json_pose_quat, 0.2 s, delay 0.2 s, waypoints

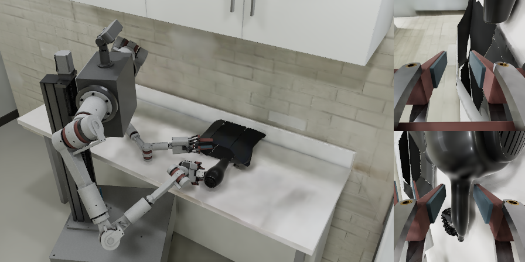R 410 -47 47, 31 70 -64, -7 -66 -75, 43. L 435 132 97, 98 18 1, 1 3 -100, 35. Camera 539 -1497 1290, -9 82 -56, 99 10 0
{"right": {"position": [0.410, -0.047, 0.047], "rotation": [0.402, -0.901, 0.098, -0.127], "gripper": 0.043}, "left": {"position": [0.435, 0.132, 0.097], "rotation": [0.552, -0.533, 0.458, -0.450], "gripper": 0.035}}

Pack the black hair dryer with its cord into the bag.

{"right": {"position": [0.409, -0.043, 0.044], "rotation": [0.403, -0.901, 0.099, -0.127]}, "left": {"position": [0.438, 0.136, 0.097], "rotation": [0.555, -0.529, 0.458, -0.450], "gripper": 0.036}}
